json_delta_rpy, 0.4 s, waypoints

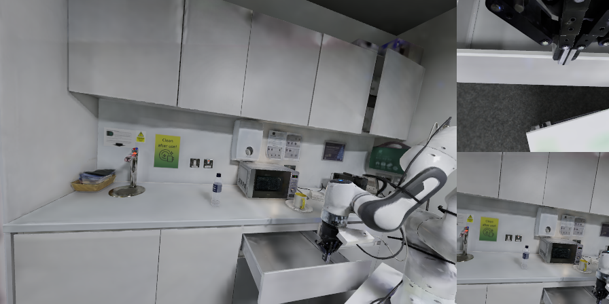R 231 219 4, 1 -1 -100, -27 -96 1, 0. Camera -28 909 466, 86 -50 -10, -49 -86 11

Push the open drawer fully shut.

{"arm": {"position": {"x": 7.5, "y": 43.2, "z": -69.8}, "rotation": {"roll": 0.4, "pitch": 0.4, "yaw": -1.5}}}
